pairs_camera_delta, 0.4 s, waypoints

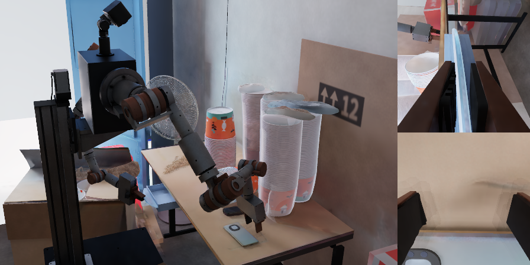R 226 379 1759, 20 88 43, 46 30 -83, 65. L -282 321 2112, 78 35 -52, -13 90 41, 9. Camera 992, 0 -94 -34

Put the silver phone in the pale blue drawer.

R: position x=-11 y=+13 z=-2 rotation rx=-0.2 ry=+0.7 rz=+0.9 grip=+1 | L: position x=+0 y=+0 z=+0 rotation rx=+0.5 ry=+0.4 rz=+0.0 grip=-5
